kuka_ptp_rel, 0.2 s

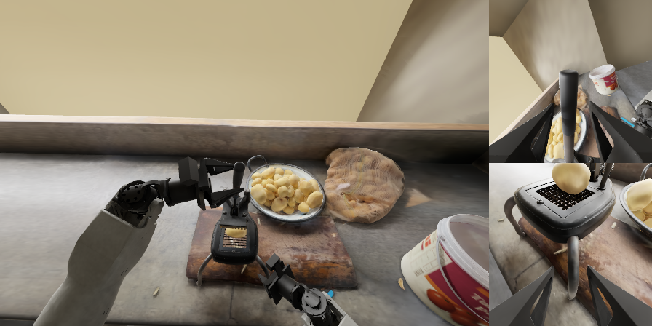R joints 22 -25 26 125 -5 -37 9, 368 -21 132, 61 55 -57, 67 -74 0, 53. L joints 7 36 -3 -132 31 16 51, 426 78 551, 23 -97 7, -87 -23 -44, 57. Torso joints -65. Base. Camera 155 62 810, 79 -1 -62, 0 -100 1

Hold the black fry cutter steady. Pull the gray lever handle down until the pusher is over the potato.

R: PTP_REL {A1 -0.27, A2 0.21, A3 0.12, A4 -0.31, A5 0.02, A6 0.02, A7 0.00}
R: GRIP(13.7)
L: PTP_REL {A1 0.23, A2 -0.12, A3 -0.19, A4 0.00, A5 -0.07, A6 0.13, A7 -0.08}
L: GRIP(17.5)
